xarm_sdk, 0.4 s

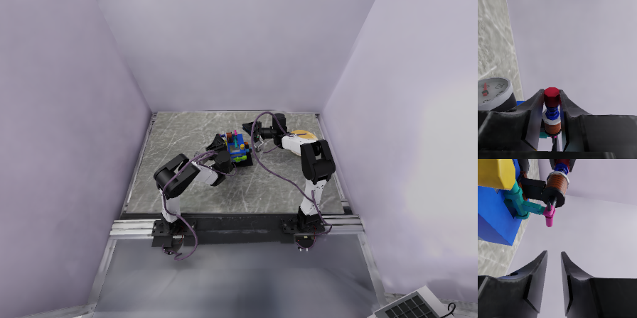R 454 -35 199, 13 98 -15, -5 16 99, 21. L 398 108 186, 89 46 1, 0 -3 100, 22. Camera -196 22 937, 53 -3 -85, -2 -100 2
right.set_servo_cartesian([454.0, -35.1, 198.5, 98.8, 3.7, 173.3])
right.set_gripper_position(204)
left.set_servo_cartesian([398.4, 107.7, 186.2, 89.4, -1.4, 117.6])
left.set_gripper_position(214)

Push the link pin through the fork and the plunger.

right.set_servo_cartesian([454.1, -35.8, 198.3, 98.8, 3.6, 173.3])
right.set_gripper_position(198)
left.set_servo_cartesian([396.3, 120.0, 186.8, 89.2, -2.1, 117.0])
left.set_gripper_position(0)
